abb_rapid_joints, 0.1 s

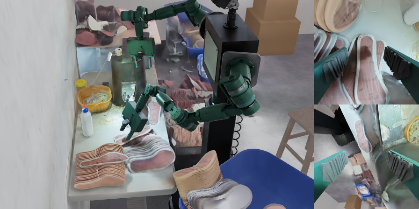R joints -34 48 53 -113 83 123 7, 333 -328 314, -9 4 -99, 91 -39 -10, 73. L joints 35 112 -18 -39 -20 77 -106, 463 -1 81, 44 1 -90, 41 -89 19, 64. Camera 461 1560 1330, -9 -82 -56, -99 11 0
T_ROB_R: MoveAbsJ [-34.2,47.7,53.4,-112.9,82.6,123.2,6.8], vmax, fine, tool0;
T_ROB_R: g_MoveTo 72.9;
T_ROB_L: MoveAbsJ [35.1,112.5,-18.2,-39.4,-19.8,77.0,-106.2], vmax, fine, tool0;
T_ROB_L: g_MoveTo 64.3;

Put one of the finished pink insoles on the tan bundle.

T_ROB_L: MoveAbsJ [35.0,115.4,-12.9,-30.0,-23.2,70.3,-106.9], vmax, fine, tool0;
T_ROB_L: g_MoveTo 64.1;
